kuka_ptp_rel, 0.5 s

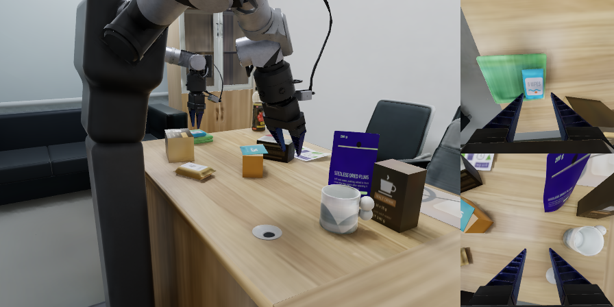R joints -55 -107 68 -131 -71 42 -47, 338 -340 163, 42 8 -90, 18 -98 -1, 50. L joints -50 74 -50 -79 86 77 75, 376 400 81, -1 -3 -100, -2 -100 3, 60. Camera -227 -1045 427, 45 84 -29, 88 -48 0

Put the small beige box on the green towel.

R: GRIP(50.5)
L: PTP_REL {A1 -6.39, A2 -6.54, A3 -3.06, A4 -18.27, A5 -6.20, A6 5.67, A7 -9.56}
L: GRIP(60.0)
